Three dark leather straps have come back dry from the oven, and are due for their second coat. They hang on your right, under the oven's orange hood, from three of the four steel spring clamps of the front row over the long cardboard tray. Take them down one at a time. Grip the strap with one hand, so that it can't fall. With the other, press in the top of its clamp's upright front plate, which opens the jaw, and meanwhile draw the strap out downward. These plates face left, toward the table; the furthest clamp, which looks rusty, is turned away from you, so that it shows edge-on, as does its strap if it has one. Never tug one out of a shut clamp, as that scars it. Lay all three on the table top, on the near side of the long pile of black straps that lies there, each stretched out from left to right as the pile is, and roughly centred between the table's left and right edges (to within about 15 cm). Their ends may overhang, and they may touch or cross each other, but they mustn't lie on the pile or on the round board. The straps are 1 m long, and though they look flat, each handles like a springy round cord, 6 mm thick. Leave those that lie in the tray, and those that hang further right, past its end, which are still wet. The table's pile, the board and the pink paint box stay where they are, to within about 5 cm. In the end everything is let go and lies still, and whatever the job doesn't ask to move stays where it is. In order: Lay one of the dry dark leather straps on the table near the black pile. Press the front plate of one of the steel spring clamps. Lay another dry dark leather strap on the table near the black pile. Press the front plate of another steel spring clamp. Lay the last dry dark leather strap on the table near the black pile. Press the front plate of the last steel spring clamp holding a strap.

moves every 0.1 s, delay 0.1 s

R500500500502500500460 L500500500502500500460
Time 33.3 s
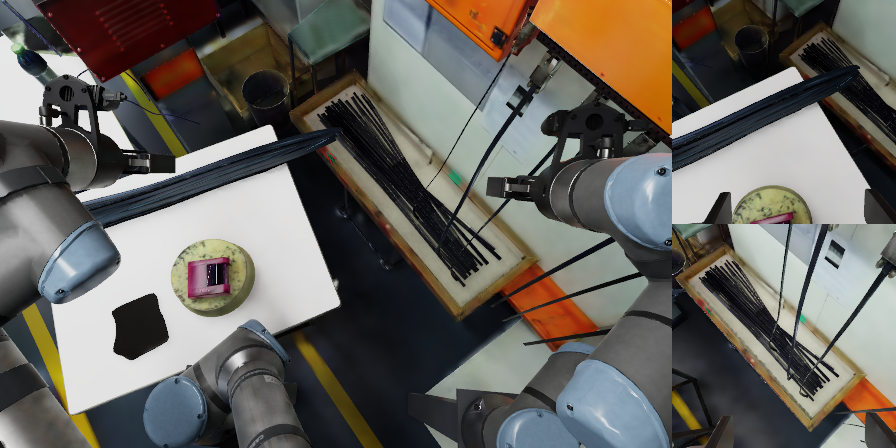C569 R569645321507588547599498489087 L416644335506587549600498491088

R500500500504500500460 L500500500504500500460
R500500500504500500460 L500500500504500500460
hold
R500500500502500500460 L500500500502500500473
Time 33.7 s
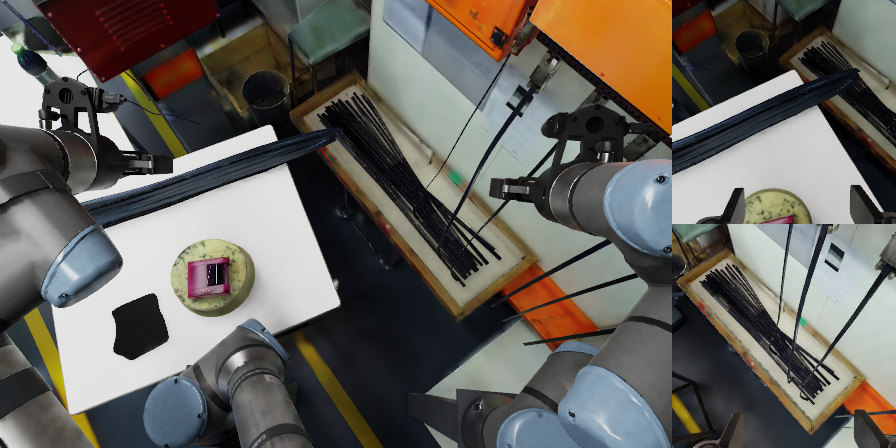C569 R569645321507587549599498489068 L416644335506586550600498491065

R500500500501500500460 L500500500501500500488
R500500500500500500460
R500500500500500500460
R500499502500501500460
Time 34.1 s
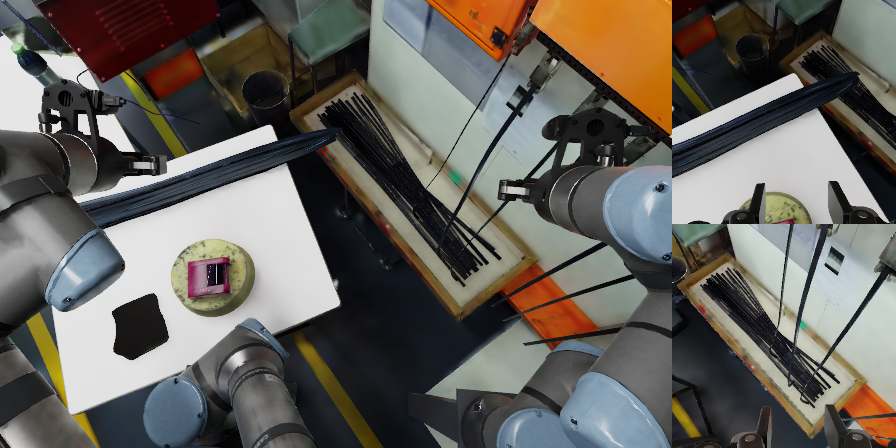C569 R569645321507586550599498489033 L416644335506585552600498491046

R502498505499504499474
R503497509499508498488
R506494516498513496493
R508492522498519494500
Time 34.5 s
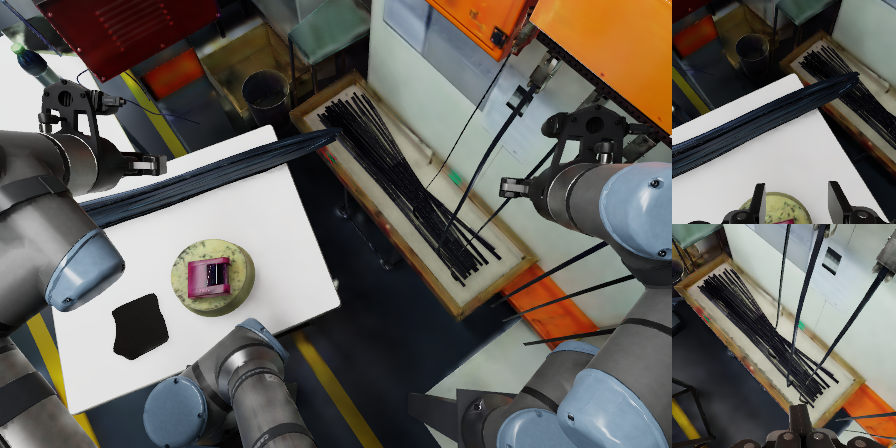C569 R569645322508586550599498488002 L416644335506585552600498491046

R510490529499524492500
R511488535500528490500
R512486542502532488500
R512484548504534487500
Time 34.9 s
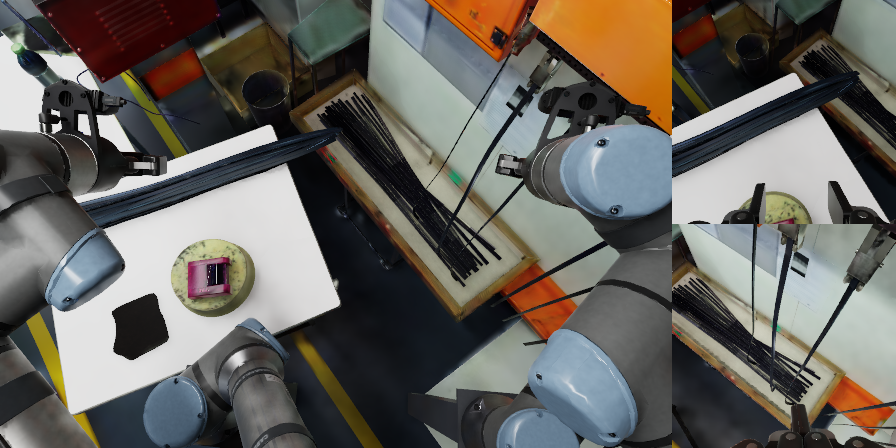C569 R571643329523586546595491469000 L416644335506586551600498491046

R510483554506536485500
R509483559509536483500
R506483564512535481500
R503485568514534480500
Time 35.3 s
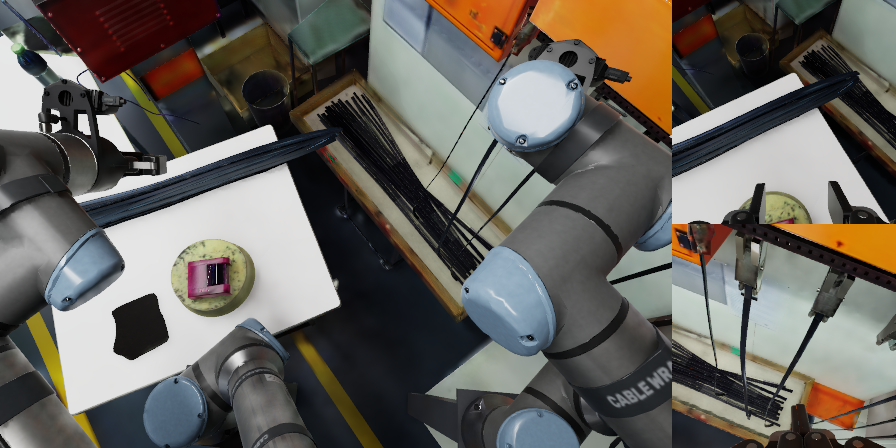C569 R573639341546580540580483442000 L416644335506586551600498491046

R500486571517531479500
R496489574519529479500
R493493576520525479500
R490497577521521480500
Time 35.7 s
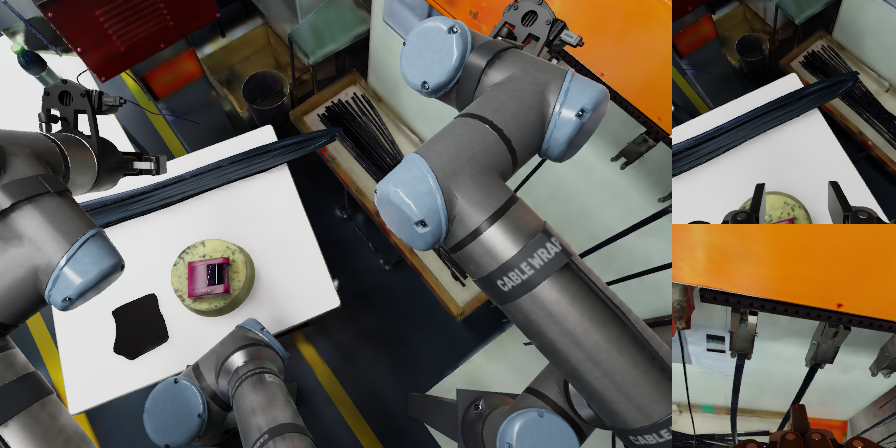C569 R573635357568565534558480421000 L416644335506586551600498491046

R488501577521517481500
R487505575521514482500
R486509571520511484500
R485512566518508485500
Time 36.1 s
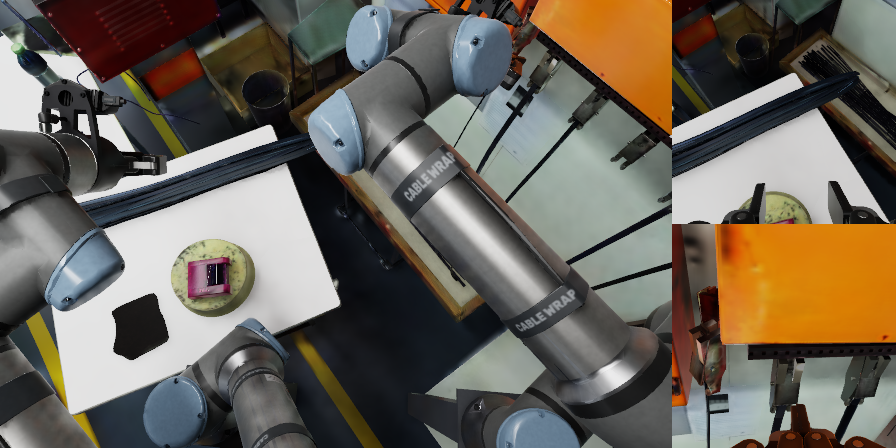C569 R571635376582547532542487410000 L416644335506586551600498491046

R486514559516505487500
R487514550513503490500
R490513541511502492500
R493510530508501494500
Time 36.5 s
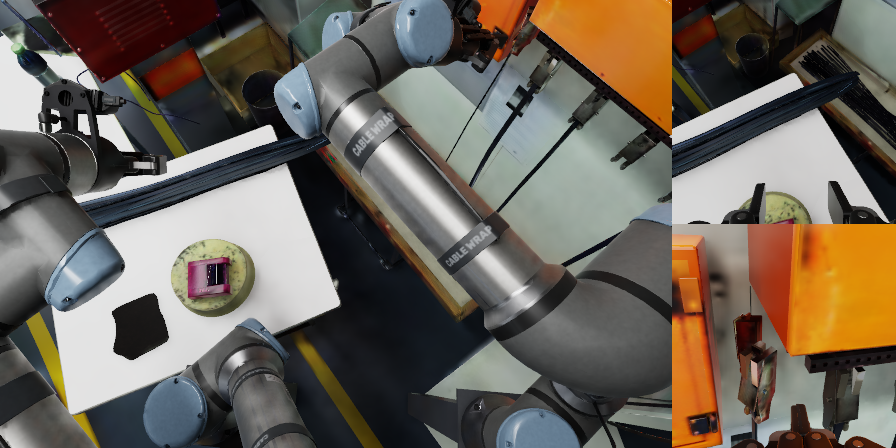C569 R567637390588533533536496407000 L416644335506585552600498491046

R496507519505501496500
R499505511502501498500
R500503506
R501502503
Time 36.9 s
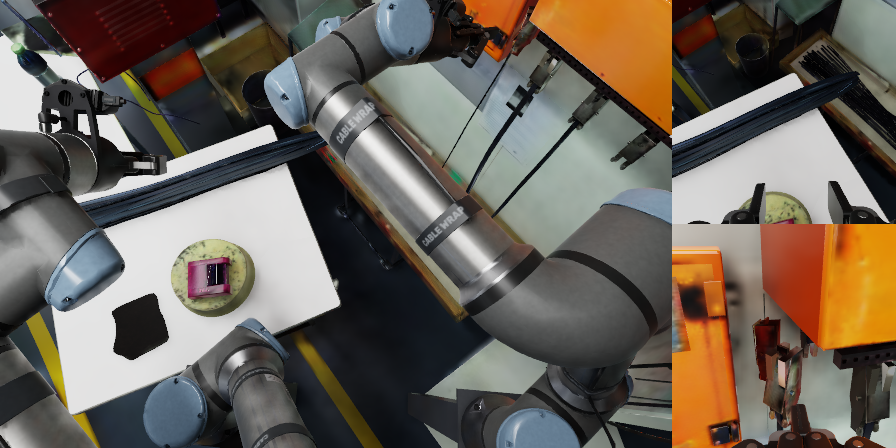C569 R565639395590528534536500407000 L416644335506585552600498491046

R501502502
R501502501
hold
hold
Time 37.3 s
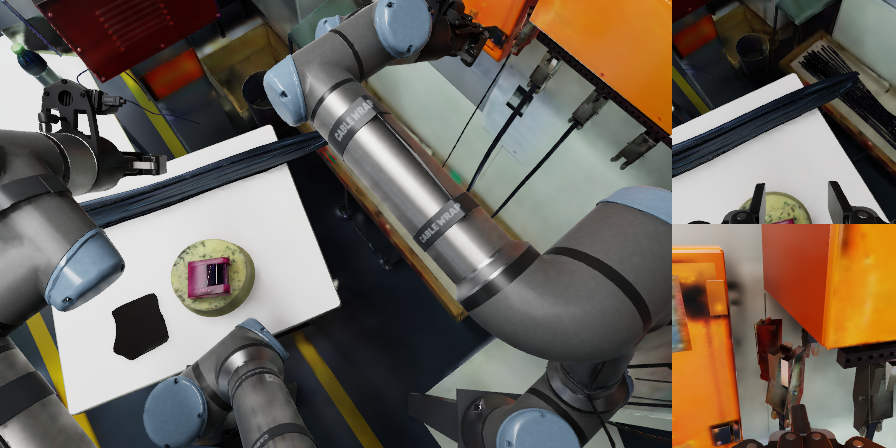C569 R565639396590527534535500406000 L416644335506585552600498491046

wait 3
L500501505
L502502518501501497500
L505505538503502494500
L511510561505504489500
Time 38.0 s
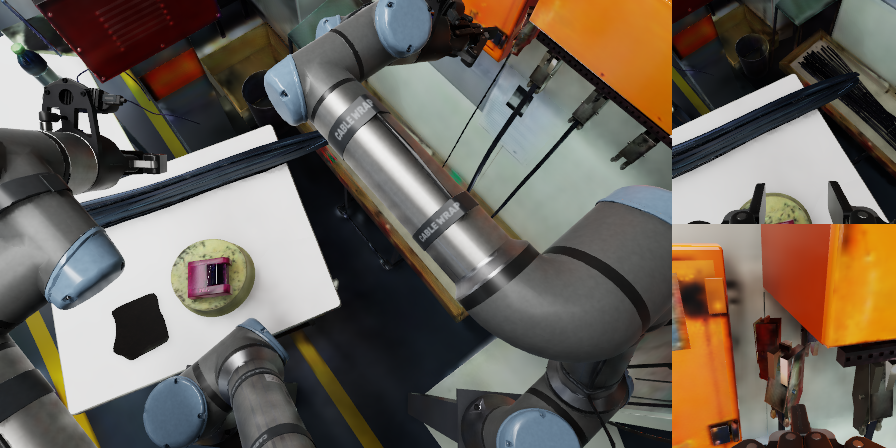C569 R566640396590528533535499406000 L417644336507585552600498491046

L520516584507506484500
L532525603508508479500
L546535615508510475500
L541530591506508480500
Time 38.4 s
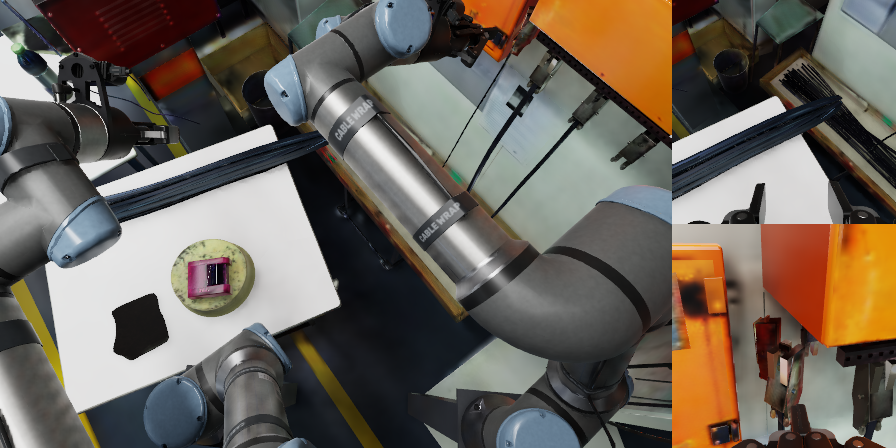C569 R566640396590528533535499406000 L420648355519581555598487486046

L554539592505509478500
L568548590503510476500
L586560591502512473500
L573550570501510478500
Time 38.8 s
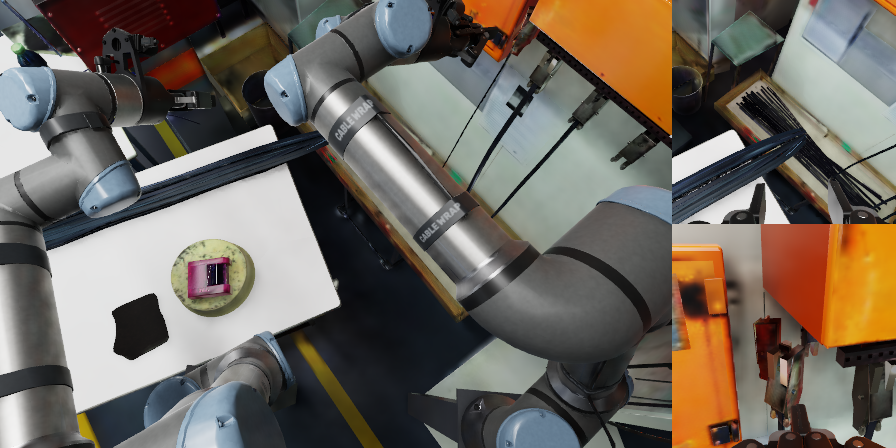C569 R565640396590528534535499406000 L432657378538573557593469478046

L583557562500511477500
L588561551498511477500
L594566543497512477500
L594566533496512478500
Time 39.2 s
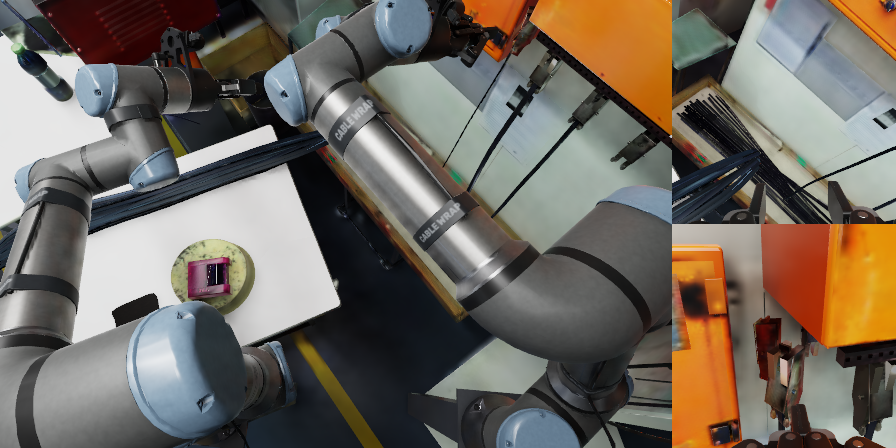C569 R565640396590528534535499406000 L452671394556564553582452470046

L584559522496510481500
L565545513496508485500
L544529507497505490500
L526517503498503494500
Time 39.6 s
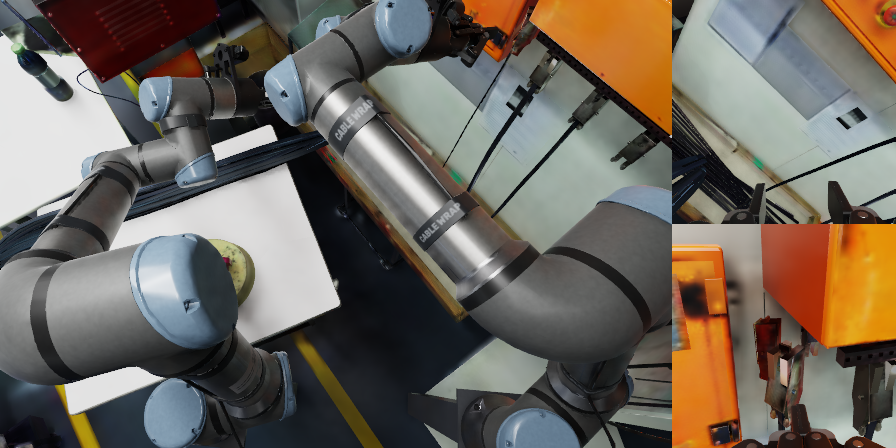C569 R565640396590528534535499406000 L472685401570555545571439465046

L514508502499502497500
L507503501
L503501501
hold
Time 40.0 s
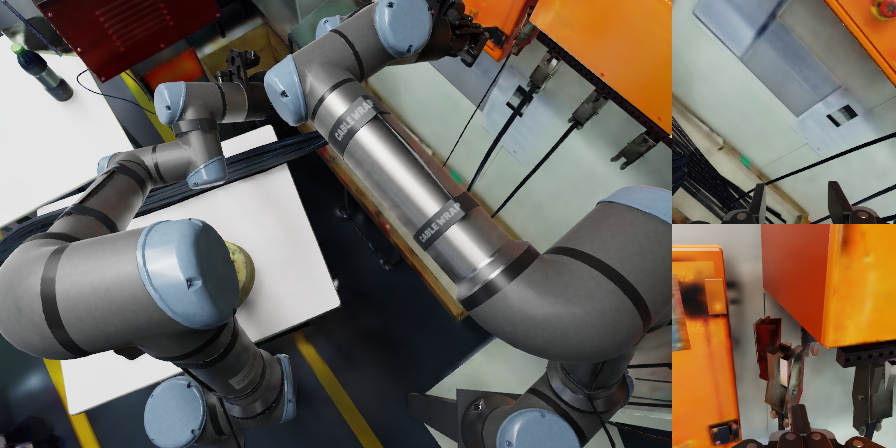C569 R565640396590528534535499406000 L477688401573553543567436464046

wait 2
L501500502
L506499506503501501500
L513499513506502502500
L523498521510503503500
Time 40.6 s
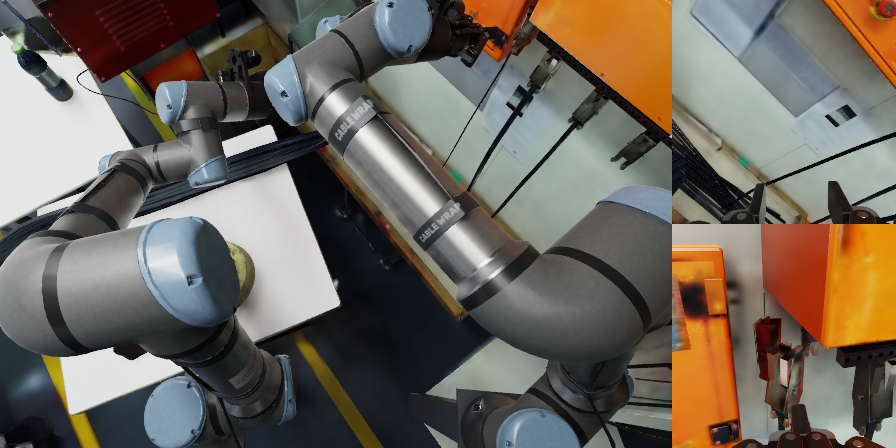C569 R565640396590528534535499406000 L478688402574552543567436463046

L534498528514504504500
L546497534518506504500
L558497538521507504500
L570497539525508504500
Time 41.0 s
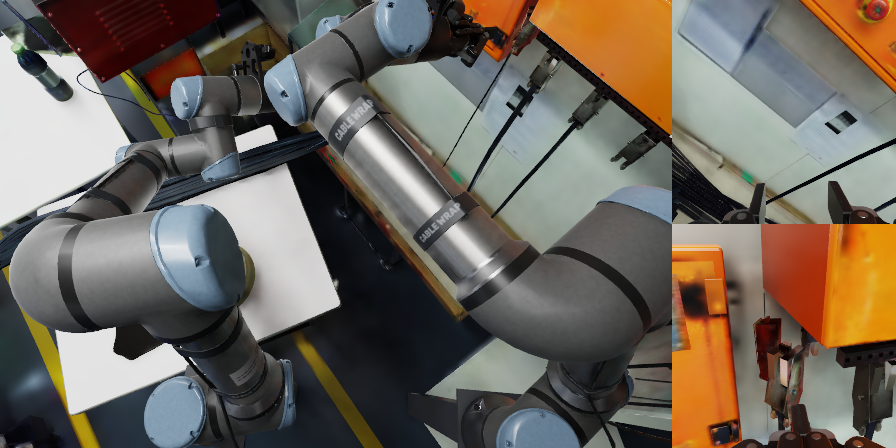C569 R565640396590528534535499406000 L485688408574550546567442454046

L582497537527509503500
L592497532530509502500
L601498524531510500500
L608499514533510498500
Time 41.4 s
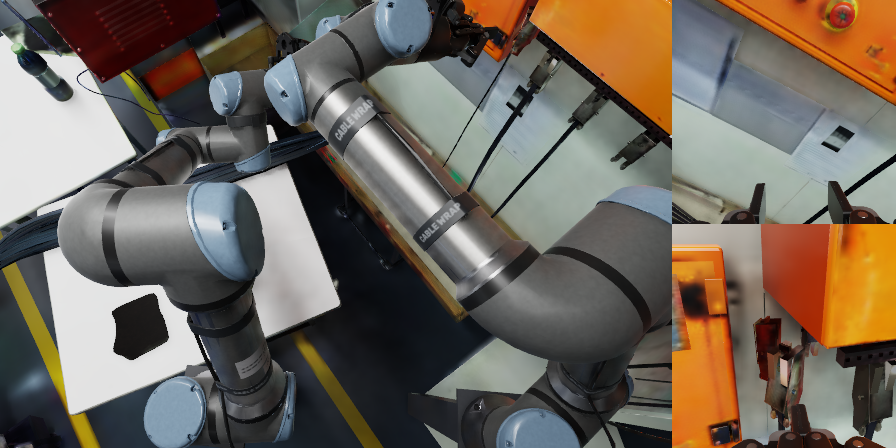C569 R565640396590528534535499406000 L503687418576541550565456438046

L612500503533510496500
L613502491533510494500
L611503480532510492500
L606505469530510491500
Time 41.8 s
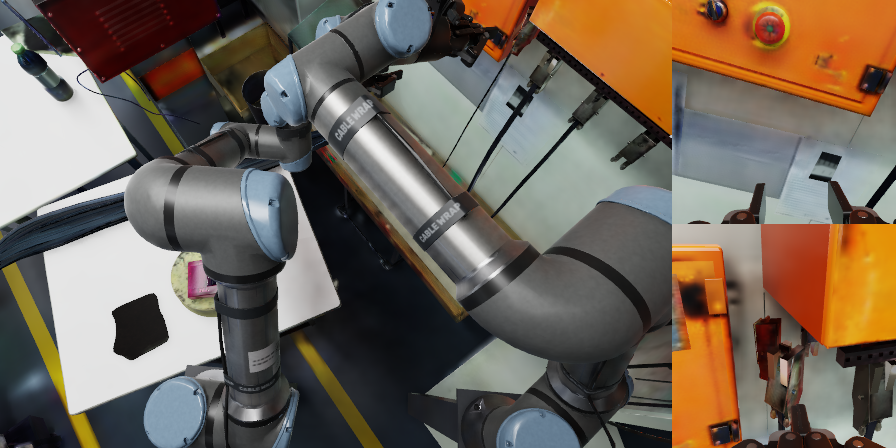C569 R565640396590528534535499406000 L530687420581525553558474423046

L599507461528510490500
L589509456525510490500
L577509454522509490500
L564509455519508490500
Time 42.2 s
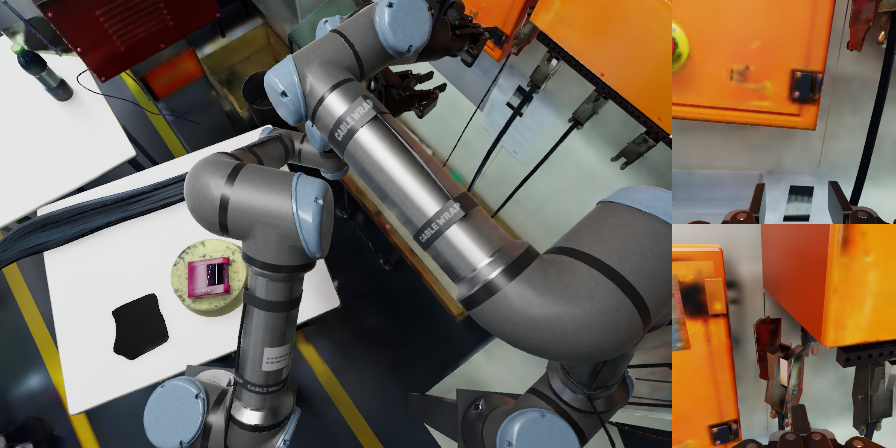C569 R565640396590528534535499406000 L554688412587506549549490414046

L550508461515506492500
L536507470511504494500
L522505480507502496500
L512503489504501498500
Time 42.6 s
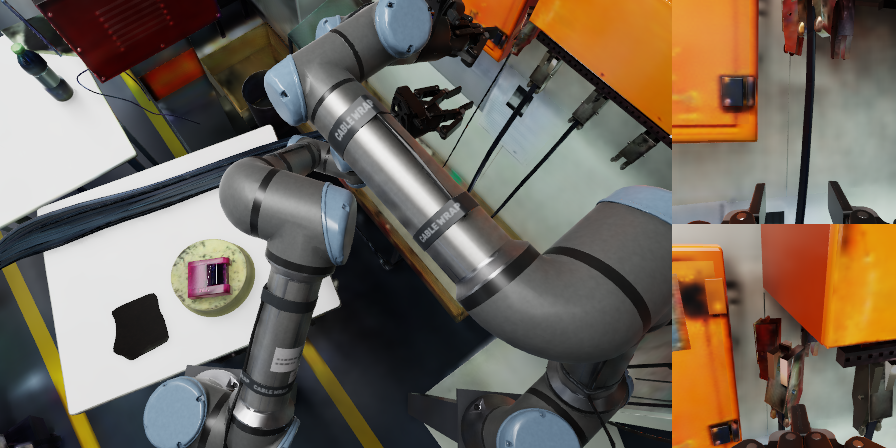C569 R565640396590528534535499406000 L568690402590494544544499410046

L506501495
L502501498
hold
hold
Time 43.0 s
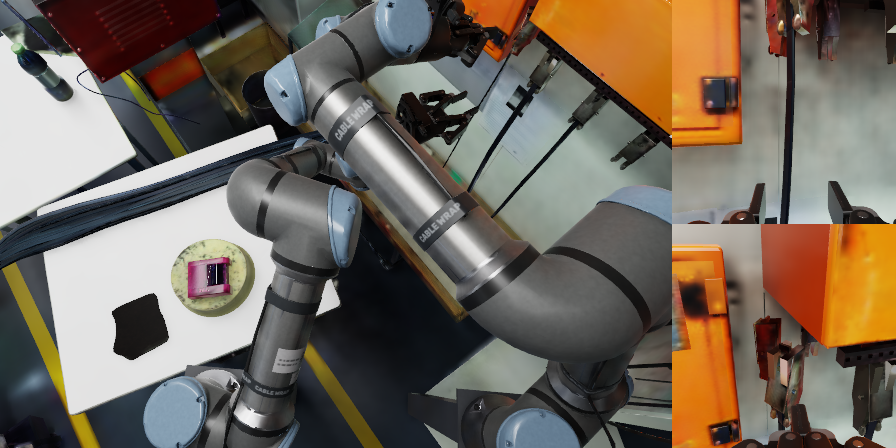C569 R565640396590528534535499406000 L570691400590492543543500410046

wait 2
L509499507
L531497521
L552495532
L557494534
L546495526
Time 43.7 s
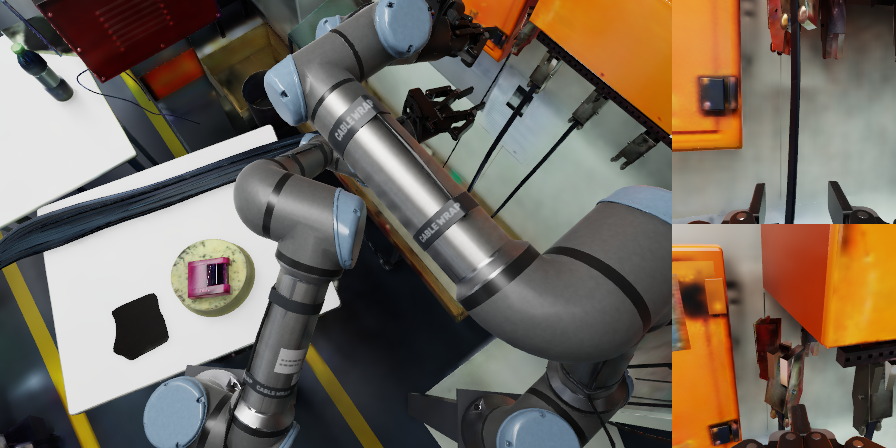C569 R565640396590528534535499406000 L576690404590491543544500410046

L531496516
L517498509
L509499504
L504499502
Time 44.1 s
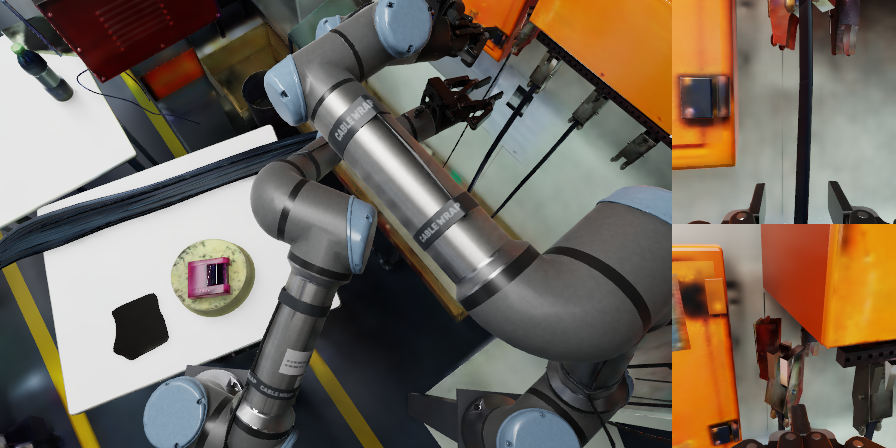C569 R565640396590528534535499406000 L585689409590492543544500410046

L502500501
hold
hold
hold
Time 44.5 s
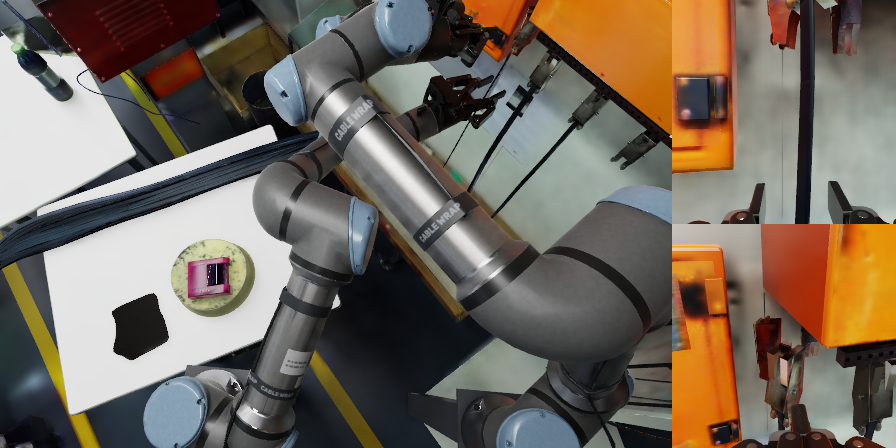C569 R565640396590528534535499406000 L586689410590492543543500410046

hold
hold
hold
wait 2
L500498500
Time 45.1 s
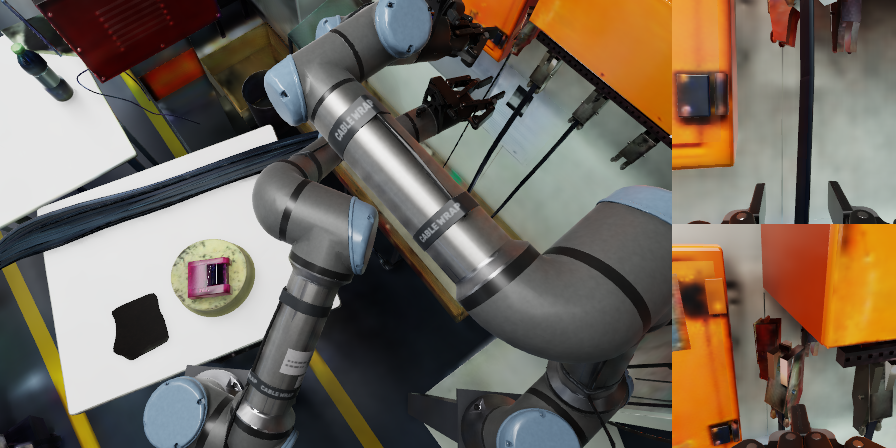C569 R565640396590528534535499406000 L585690410590492543543500410046

L500498500
L500498500
hold
L500499500500500499460
L500500500500500500460
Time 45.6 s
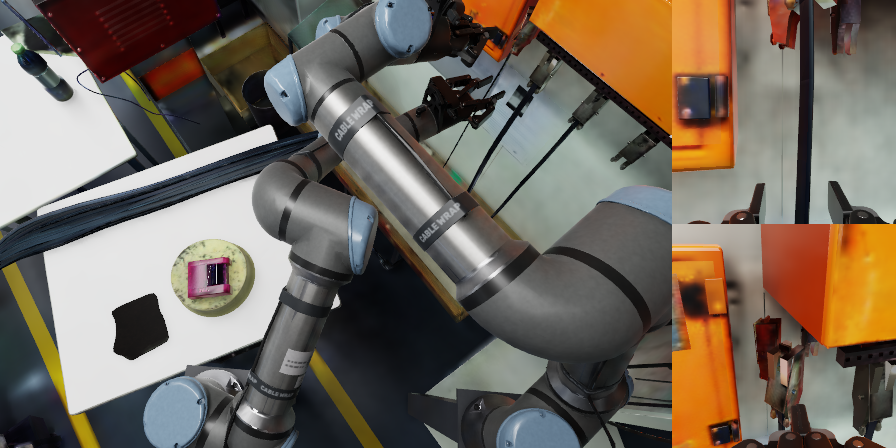C569 R565640396590528534535499406000 L585689410590492543543500410046

L500500500500500500460
L500500500
L500499500500500500470
L501499500500500500485
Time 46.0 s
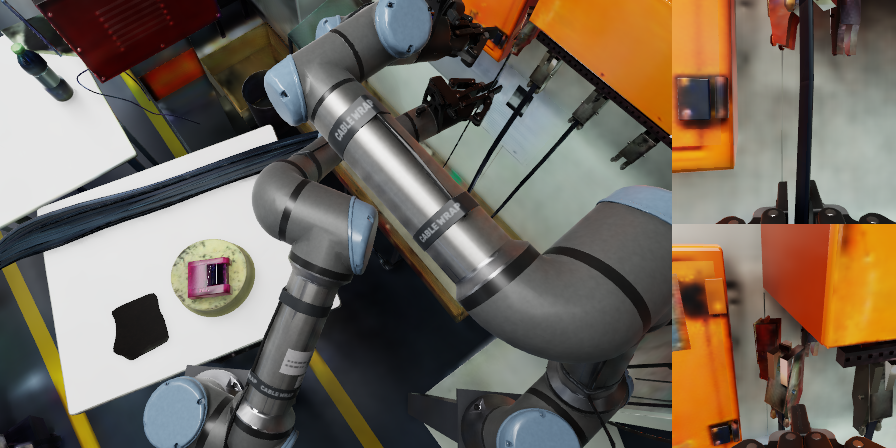C569 R565640396590528534535499406000 L585689410590491543543500410011

L500498500500500500494
L500498500500500500494
L500498500500500500494
hold
hold
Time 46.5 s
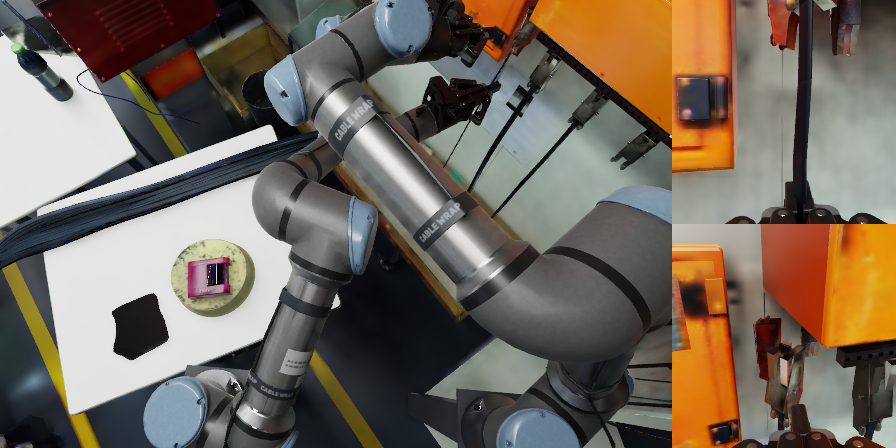C569 R565640396590528534535499406000 L585689410590491543543500410006

hold
hold
hold
hold
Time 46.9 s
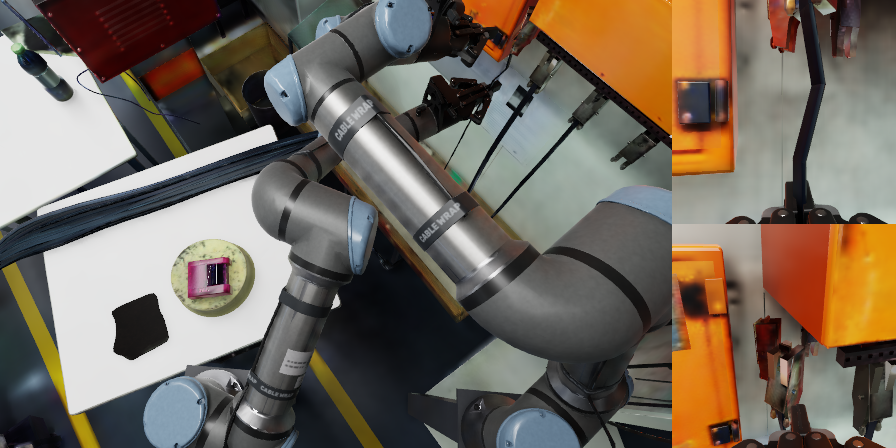C569 R565640396590528534535499406000 L585688410590491543543500410006

R514499513502499496500
R539498537505498489500
R552499549506498485500
R546500543505498487500
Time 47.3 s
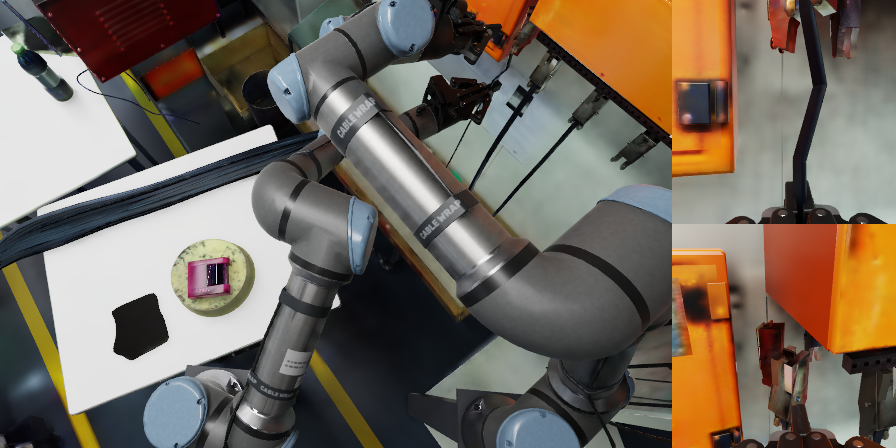C569 R569639399591524535536500407000 L585688410590491543543500410006

R533500531504499491500
R519500518502499495500
R509500509
R504500505
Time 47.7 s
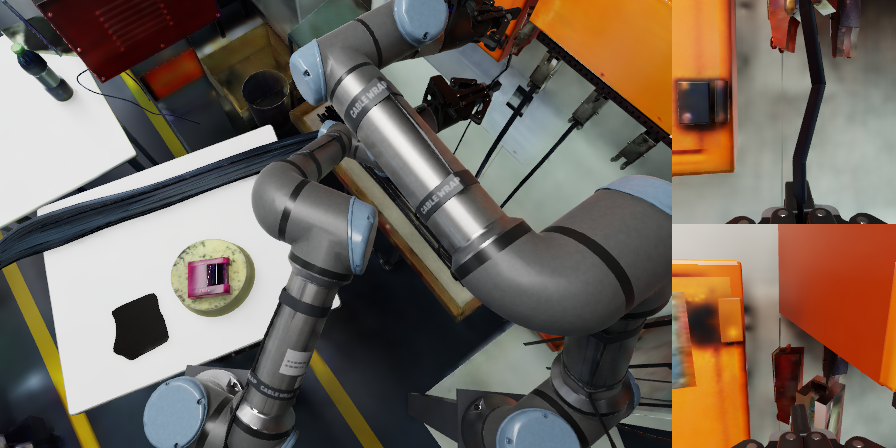C569 R578639408592515536537500407000 L585688410590491543543500410006

R502500502
hold
hold
hold
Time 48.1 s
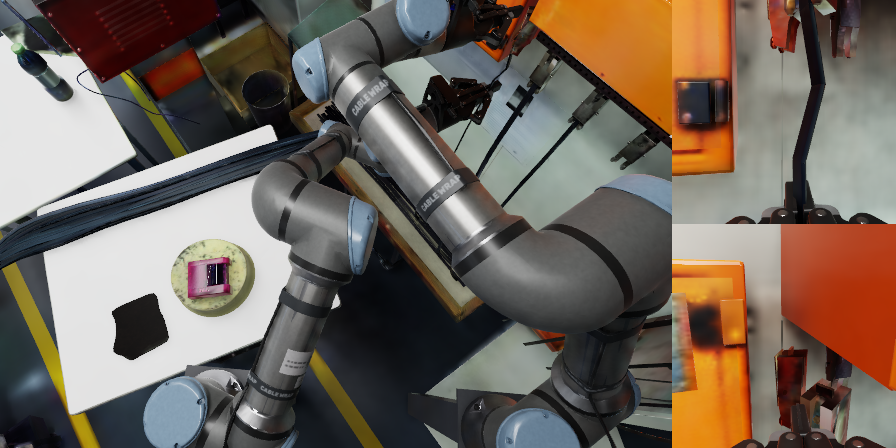C569 R579639409592514537537500407000 L585688410590491543543500410006

hold
R500500499
R501500499
R502500498
R503500498
R504499498
R505498498
R505498498
